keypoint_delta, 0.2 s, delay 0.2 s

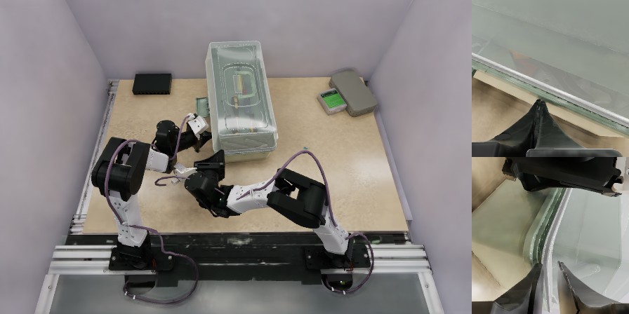R -54 844 475, -7 20 98, 6 -98 21, 13. L -89 885 582, 81 19 55, 54 10 -83, 0. Camera 972, 0 88 48, 100 0 0

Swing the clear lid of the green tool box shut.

R507501484506492503507500500 L497501497502500496502500497
